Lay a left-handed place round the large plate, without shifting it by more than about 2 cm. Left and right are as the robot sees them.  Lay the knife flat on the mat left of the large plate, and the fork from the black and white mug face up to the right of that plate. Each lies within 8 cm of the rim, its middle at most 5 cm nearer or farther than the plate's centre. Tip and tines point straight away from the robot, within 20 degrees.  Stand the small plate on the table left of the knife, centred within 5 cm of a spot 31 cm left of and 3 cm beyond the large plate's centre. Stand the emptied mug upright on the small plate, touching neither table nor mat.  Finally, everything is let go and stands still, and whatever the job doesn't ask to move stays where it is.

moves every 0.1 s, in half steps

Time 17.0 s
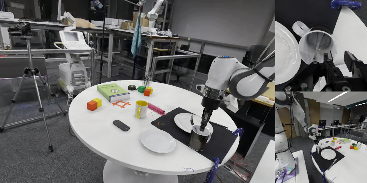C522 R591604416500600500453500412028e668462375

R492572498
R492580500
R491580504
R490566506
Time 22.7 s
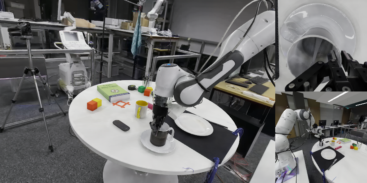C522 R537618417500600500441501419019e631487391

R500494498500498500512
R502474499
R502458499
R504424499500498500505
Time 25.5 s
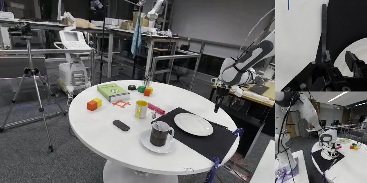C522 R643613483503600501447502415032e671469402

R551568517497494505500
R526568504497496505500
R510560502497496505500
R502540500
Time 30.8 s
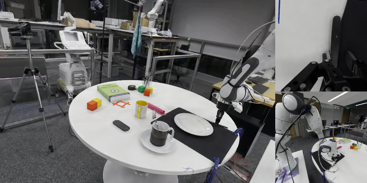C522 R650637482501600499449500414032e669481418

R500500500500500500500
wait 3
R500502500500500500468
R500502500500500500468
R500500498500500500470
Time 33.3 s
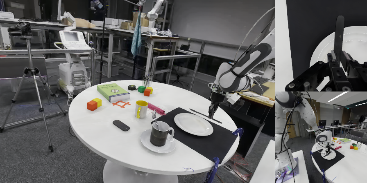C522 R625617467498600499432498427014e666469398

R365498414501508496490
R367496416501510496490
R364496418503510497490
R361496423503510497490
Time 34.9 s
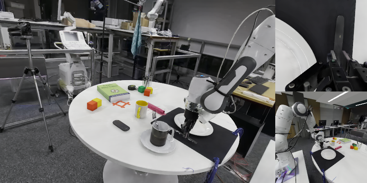C522 R582632436500600498426498433014e644479397

R482528522
R484526521
R484524521
R484522521
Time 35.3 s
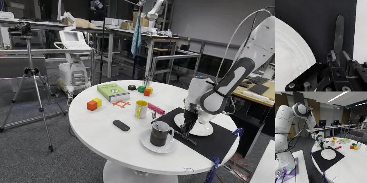C522 R582633436500600498426498433014e643480398

R485520519
R487518519
R487518519
R488518515
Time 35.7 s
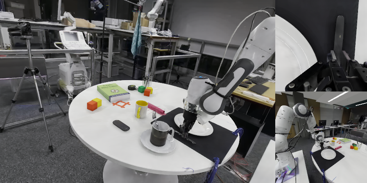C522 R582634437500600499426500433014e643480398

R489514510
R493508504
R498502501
hold
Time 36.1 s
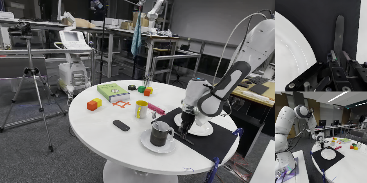C522 R580636438501600500426501433014e640482399

R502494500
R504494499
R504494499
R502494499
R502494499
R502494499
R502494499
R502494499
R502496499
R505496497
R505498497
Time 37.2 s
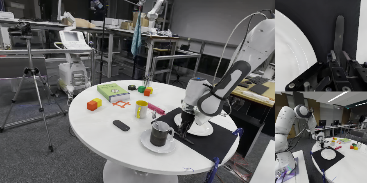C522 R580635439500600501426501433014e641482399

R505498497
R505500495
R505500495
R505500497
R505498497
R502498499
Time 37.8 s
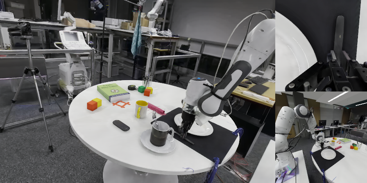C522 R580635438500600500426501433014e641482399

hold
hold
hold
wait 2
R498500500498500500514
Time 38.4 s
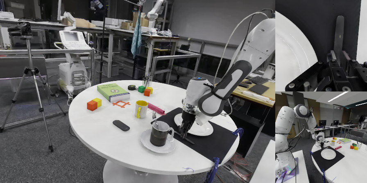C522 R581635439500600500426501433014e641482399

R498500500498500500514
R498498500498500500514
R499498498498500500507
R499484498
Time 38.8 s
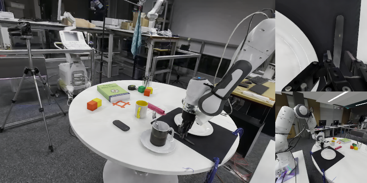C522 R581635439500600500425500433028e642481399

R499472498
R498438500
R500410500
R500374498
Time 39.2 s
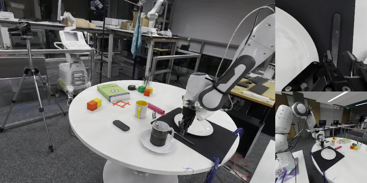C522 R580627439501600500426501433028e645477396

R505348495
R498338491501500502500
R493338486503500505500
R464366478508502510506
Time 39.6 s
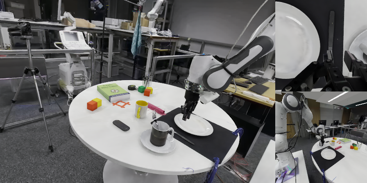C522 R578604440500600502426502433028e656469388

R437394472513504516506
R398438464521506522513
R368472458528508526508
R353494462532510529519
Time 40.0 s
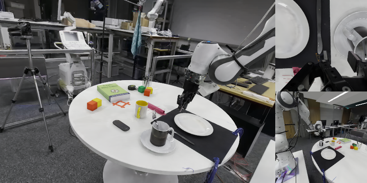C522 R568591437492599512425502434041e661465382

R348508465529510530512
R363514478524508527511
R374518491521508524500
R394518502515506520500
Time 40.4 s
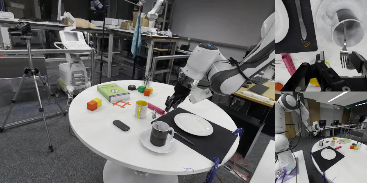C522 R550590430481594527423503436053e655467381

R406518503514506518500
R424516505509504515500
R437516503507504512500
R451514504504502509500
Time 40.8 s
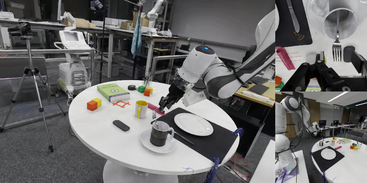C522 R543590430477592532422502438053e651469381

R460514504502502507500
R466514504500500506500
R468516504500500506500
R470516503
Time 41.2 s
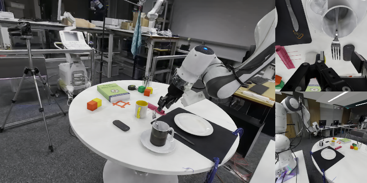C522 R542590430476591533421502438053e650470381

R470516503
R475516502
R481512501
R487506501
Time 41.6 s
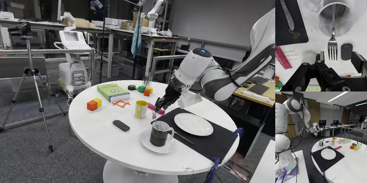C522 R539592431474591533421500438053e647471381

R496500501
R500496500
R504494499
R504496499
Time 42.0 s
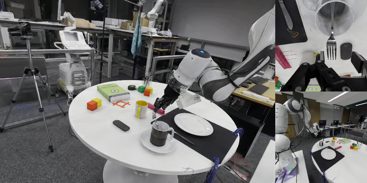C522 R538592431474591533421500438053e646472381

R507496498
R507496498
R507496498
R507496498
R507496498
R507496498
R507496498
R507498498
R507500498
R507502498
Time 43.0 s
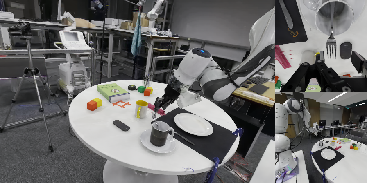C522 R538592431474591533421500438053e647471381

R504502499
hold
hold
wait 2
R496514507500504500500
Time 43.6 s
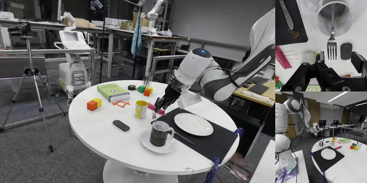C522 R538592431474591533421500438053e647471381

R492528515500508500500
R485554525500510500500
R478576531500512498500
R467584533500508500500
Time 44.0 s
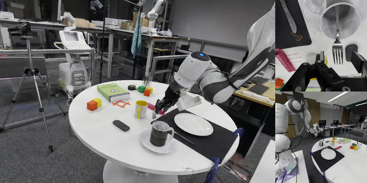C522 R540597433477591534418501442053e645473382

R457582532
R454568527
R457554524
R463534517
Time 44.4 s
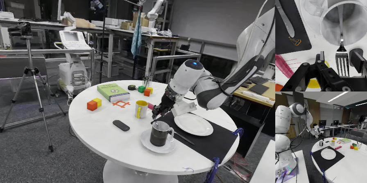C522 R538605436477591534417500444053e639478385

R466522512
R469514509
R471510507
R473512508501498502460
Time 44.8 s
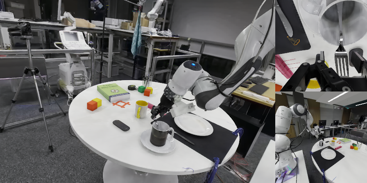C522 R537606436477591534417500444052e637479385

R475512508502498500460
R480514507502500500460
R484512504502500500460
R491508502500500500468
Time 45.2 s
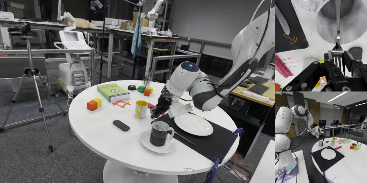C522 R534607437477591535418500443026e636480385

R498504500500500500474
R502504500500500500474
R504504499500500500474
R504504499
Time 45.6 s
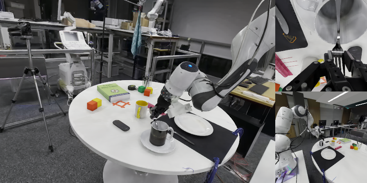C522 R534607437476591535418500443026e635481385

R504504499
R504504499
R504504499
R502492500496500499490
R500480502
R495446511491500494490
R489412520488500491490
R482370529483500487490
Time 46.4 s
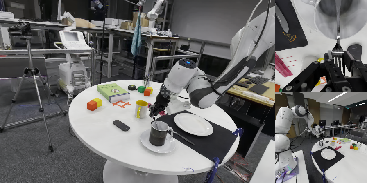C522 R532604440478592533417500444026e636480387

R482336530481498485490
R497342528481496485490
R511362523479494484490
R543416525477492484490
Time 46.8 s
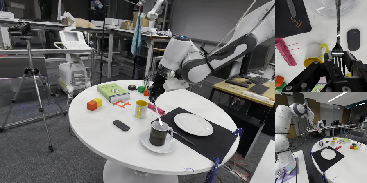C522 R530584447483595527416500445026e642477389

R568458532477492484490
R602494547474490481490
R624512556472488480490
R637518560470488482490
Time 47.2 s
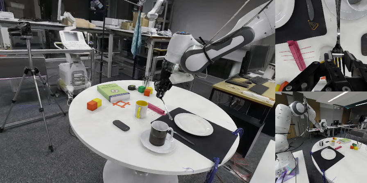C522 R543585458491598518417503444026e645476394

R644522559470488482490
R643522555470488482490
R639522552469488484490
R634524551467488483490
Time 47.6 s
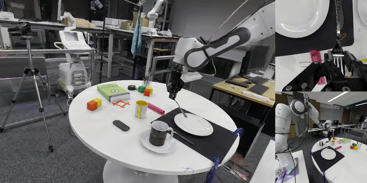C522 R566591472501600507419505442026e650477400

R631524552467488485490
R628524557467488485490
R622522564468488488490
R619520568468488488490
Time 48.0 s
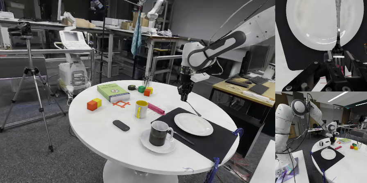C522 R588598484511599496421506439026e653480408

R614522570468488488490
R612522572466488487490
R611522574466488489490
R605530572468490490490
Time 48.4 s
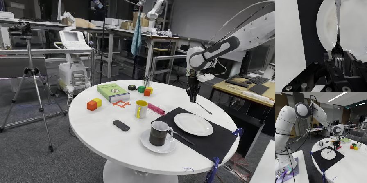C522 R609605496520597484423505437026e654487417

R599538573469490490490
R572562556475490494490
R547584541481490495490
R517592521484490498490
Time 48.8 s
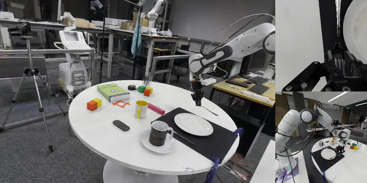C522 R623617505525594476424503436026e655498427

R498590508488492499490
R486572505491492502490
R482554506495494505490
R482532508497494505490
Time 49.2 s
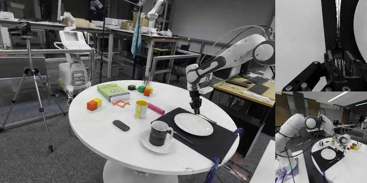C522 R624632505527592472424503435026e653508432

R482514508499494506490
R482502508499494506490
R482494506499494506490
R484490504499494506490
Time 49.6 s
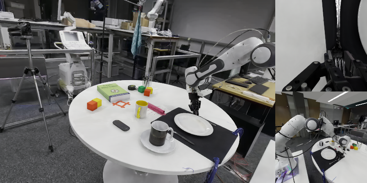C522 R624636505527592473424503435026e652510433

R485492502499494506490
R485492502499496506490
R485492502499496506490
R485492502499496506490
R485492502499496506490
R485492502499496506490
R485492502497496505490
R487492501497496505490
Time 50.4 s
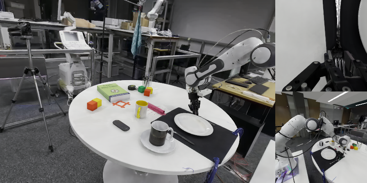C522 R623636506527593473425503434026e652511433

R490492499497498505490
R495492497
R497494495
R500494494
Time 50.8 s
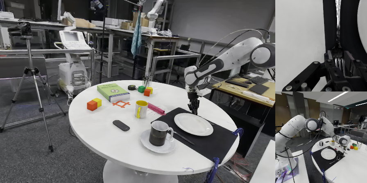C522 R621635507526593474426501432026e652511433

R502496492
R502496492
R501496494
R501494494
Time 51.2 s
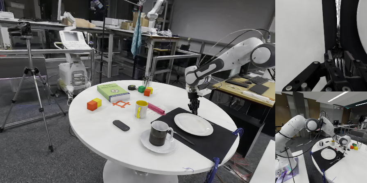C522 R622635506524593473426500433026e653511434

R501494494
R501496496
R500496498
R500496498
R500496500
R500496500
R500496498
hold
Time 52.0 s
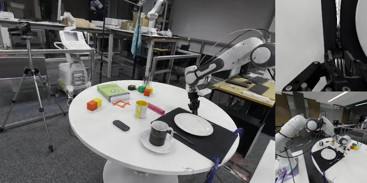C522 R622635506525593472426500433026e653511433

hold
hold
hold
hold
R502500499500500498514
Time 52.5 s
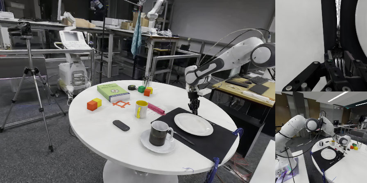C522 R622635506525593472426500433026e653511433

R502500499500500498510
R500498498500500500510
R500496498
R502480499
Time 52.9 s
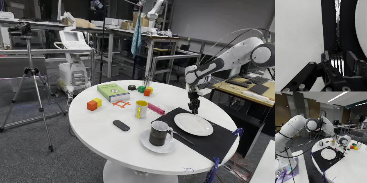C522 R621634506525593472426500433036e653510433

R502466499
R499432496503500503505
R498402493507500506505
R490386483519500515523
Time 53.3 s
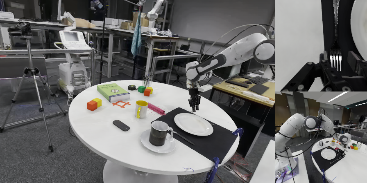C522 R621626507523594474426500433042e654504431

R482380473527500525519
R479392468533500531530
R485406463535500532521
R493428463530500528524
